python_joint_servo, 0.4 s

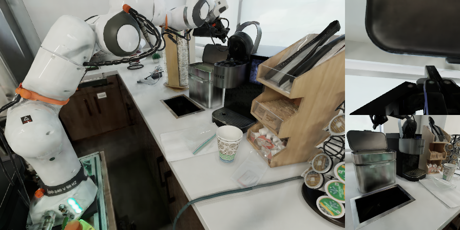R joints 16 41 6 -56 -11 142 10, 865 286 353, 68 18 -71, -23 97 2, 0. Camera 199 -516 487, 32 80 -50, 91 -41 -9
arm.servo_j([0.273, 0.715, 0.100, -0.984, -0.192, 2.475, 0.178])
arm.gripper.move(0.000)

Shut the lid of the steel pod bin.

arm.servo_j([0.287, 0.846, 0.092, -0.814, -0.201, 2.461, 0.159])
